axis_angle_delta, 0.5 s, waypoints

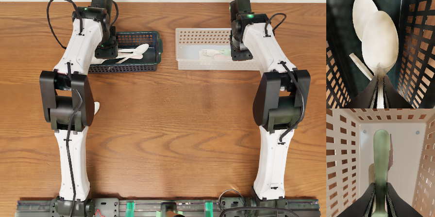R 524 -253 46, 24 -25 -94, -97 -2 -24, 15. L 517 196 59, 21 -4 -98, 98 2 21, 7. Camera 25 31 888, 32 -1 -95, 0 -100 1

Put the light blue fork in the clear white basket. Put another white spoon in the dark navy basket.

right position: 0.6 0.4 0.1; rotation: 0.49 -0.86 -0.15 1.8; gripper: 2.7
left position: -0.1 -0.3 -2.6; rotation: -0.10 0.42 0.90 2.0; gripper: 2.7
